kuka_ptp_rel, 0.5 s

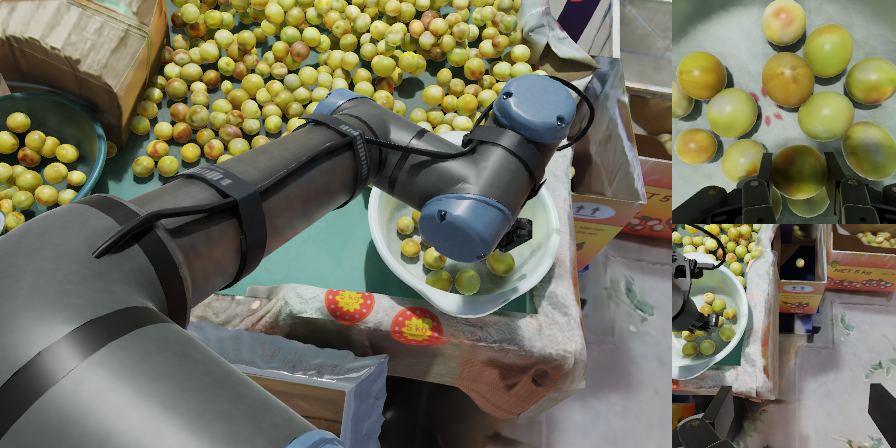R joints -72 -54 -113 -77 82 16, 372 -365 410, 46 0 -89, -1 -100 0, 88. L joints -120 -126 -85 -59 90 -25, 525 -155 51, 0 0 -100, -10 -99 0, 36. Camera 154 15 757, 49 3 -87, 8 -100 1

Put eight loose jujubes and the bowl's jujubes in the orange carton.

L: PTP_REL {A1 -0.11, A2 -0.07, A3 0.33, A4 -0.49, A5 0.30, A6 -0.15}
L: GRIP(55.8)
